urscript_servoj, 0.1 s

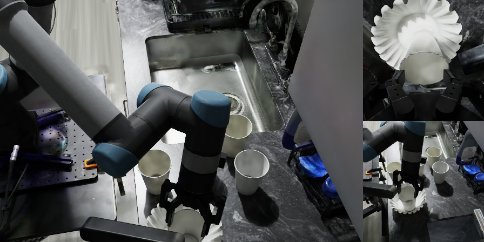R joints -228 -64 97 -131 -117 -111, 451 -465 124, -24 -40 -88, 87 -50 -1, 68. Camera 369 -813 902, 13 63 -77, 98 -20 0
servoj([-3.9787, -1.1227, 1.6900, -2.2946, -2.0365, -1.9293])
rq_move(52)

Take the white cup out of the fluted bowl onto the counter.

servoj([-3.9726, -1.1761, 1.6322, -2.1825, -2.0366, -1.9212])
rq_move(51)
